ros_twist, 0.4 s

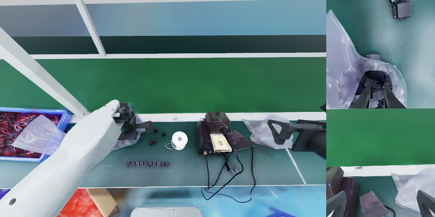R 470 -360 257, 83 -1 -56, -2 -100 -1, 89. L 511 168 46, -2 -1 -100, -100 -3 2, 17. Camera 305 23 605, 54 0 -84, -1 -100 0

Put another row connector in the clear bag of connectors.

right_twist: {linear: {x: 0.000, y: 0.000, z: 0.000}, angular: {x: 0.00, y: 0.00, z: 0.00}}
right_gripper: {position: 0.090}
left_twist: {linear: {x: -0.001, y: -0.001, z: 0.000}, angular: {x: 0.00, y: 0.00, z: 0.00}}
left_gripper: {position: 0.000}
